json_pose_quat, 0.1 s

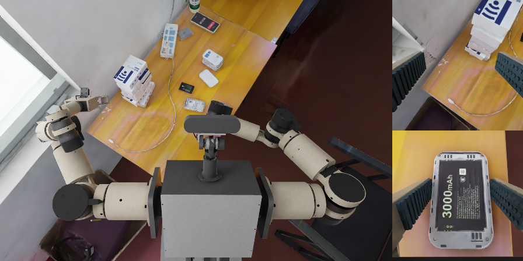R 459 -100 13, 54 -28 -79, -47 -88 -1, 63. L 410 447 291, 57 1 -82, 2 -100 1, 76. Camera -20 50 1215, 30 -1 -95, 0 -100 1
{"right": {"position": [0.459, -0.100, 0.013], "rotation": [0.073, 0.918, -0.231, 0.313], "gripper": 0.063}, "left": {"position": [0.410, 0.447, 0.291], "rotation": [0.000, -0.954, -0.012, -0.298], "gripper": 0.076}}

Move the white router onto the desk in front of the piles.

{"right": {"gripper": 0.076}}
